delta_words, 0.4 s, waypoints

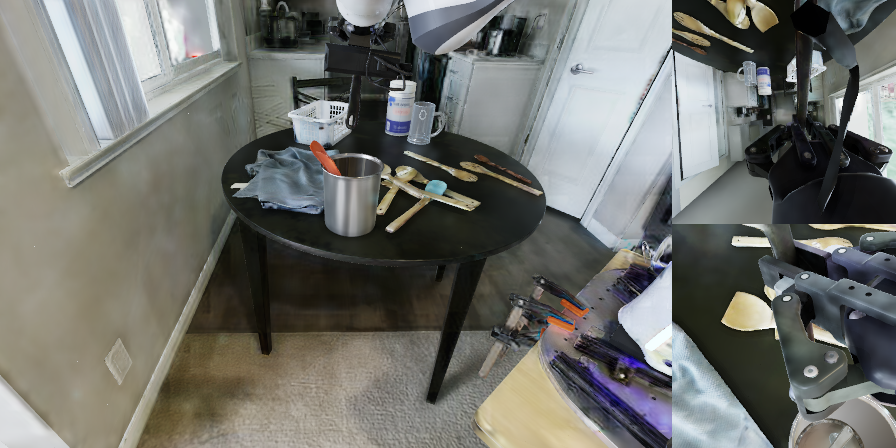R 55 59 808, 5 37 93, -99 -7 8, 18. Camera 456, 1 55 83, 100 -2 0

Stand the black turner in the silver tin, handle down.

R left 6 down 55 near 47 tipaway 4 ccw 6 tipright 4 close 18
